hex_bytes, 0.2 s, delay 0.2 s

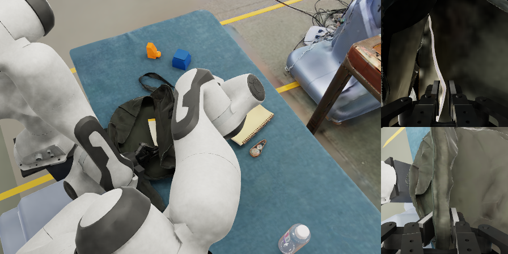R -39 832 565, -59 77 24, 81 58 14, 13. L -127 987 537, 62 46 64, -28 88 -38, 9. Camera 1048, 0 84 54, 100 0 0

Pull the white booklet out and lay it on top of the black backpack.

8048027FD800800800FF68097D782A8267F37F0FFF
